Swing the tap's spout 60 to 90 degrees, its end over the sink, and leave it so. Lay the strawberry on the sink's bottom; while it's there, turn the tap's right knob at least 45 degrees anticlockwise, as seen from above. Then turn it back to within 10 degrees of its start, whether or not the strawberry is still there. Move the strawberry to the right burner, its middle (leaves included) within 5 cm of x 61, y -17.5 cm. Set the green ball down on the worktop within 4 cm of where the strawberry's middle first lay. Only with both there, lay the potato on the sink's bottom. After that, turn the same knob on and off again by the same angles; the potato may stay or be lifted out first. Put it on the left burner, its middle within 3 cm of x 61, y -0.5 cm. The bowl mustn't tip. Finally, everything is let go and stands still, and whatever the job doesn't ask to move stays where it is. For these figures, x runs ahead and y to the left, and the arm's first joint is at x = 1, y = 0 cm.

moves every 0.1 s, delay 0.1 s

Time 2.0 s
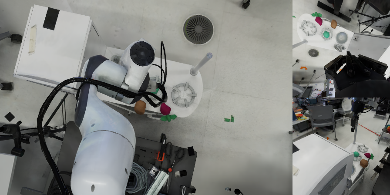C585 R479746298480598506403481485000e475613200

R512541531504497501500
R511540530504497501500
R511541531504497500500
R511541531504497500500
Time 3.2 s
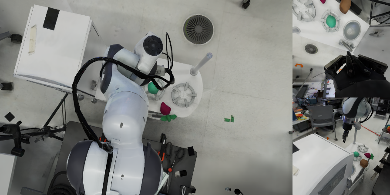C585 R487781317480598510404483477000e481644220

R507543525503497500500
R506536521503498500500
R505536519502498500500
R504533517
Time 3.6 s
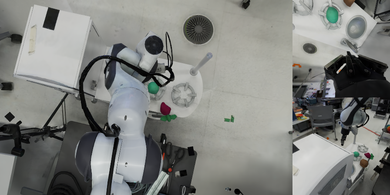C585 R488793322480597511404483476000e482657224

R503530515
R503521512
R502518510
R502515508
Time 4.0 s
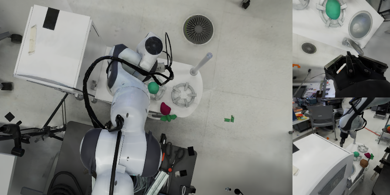C585 R488802324480597512404484475000e482666226

R501514507
R501513505
R501511504
R501510504
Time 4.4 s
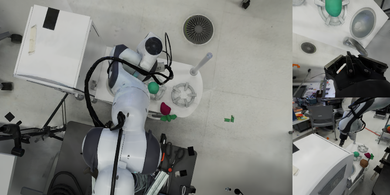C585 R489806326481597513404484475000e482672226

R500509503
R500510503
R500508502
R501505502
